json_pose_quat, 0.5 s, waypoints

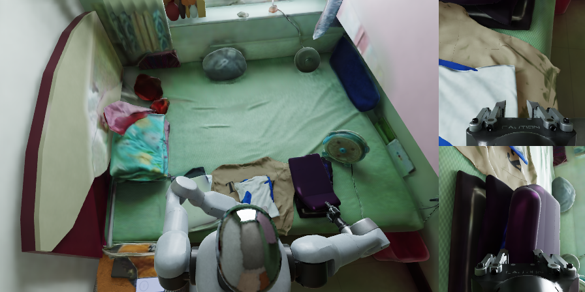R 332 -560 81, 88 27 -39, 41 0 91, 36. L 259 -207 65, 10 -50 -86, -98 -20 0, 37. Camera -23 49 1462, 49 1 -87, -2 -100 -2
{"right": {"position": [0.332, -0.560, 0.081], "rotation": [0.301, 0.535, 0.640, 0.462], "gripper": 0.036}, "left": {"position": [0.259, -0.207, 0.065], "rotation": [0.166, 0.749, -0.608, 0.204], "gripper": 0.037}}

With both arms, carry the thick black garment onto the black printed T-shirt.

{"right": {"position": [0.331, -0.562, 0.082], "rotation": [0.300, 0.540, 0.640, 0.457], "gripper": 0.058}, "left": {"rotation": [0.169, 0.746, -0.610, 0.208], "gripper": 0.035}}
